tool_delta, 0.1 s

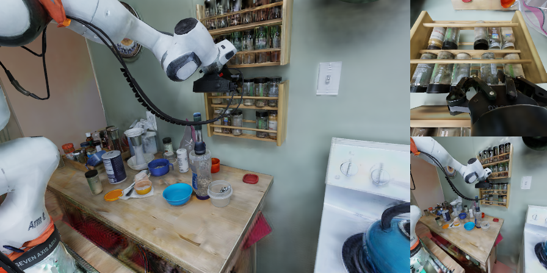R 99 129 857, 42 64 64, -84 0 54, 60. Camera 519, -3 35 94, 100 9 0

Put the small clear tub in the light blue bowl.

R505501493499501500499
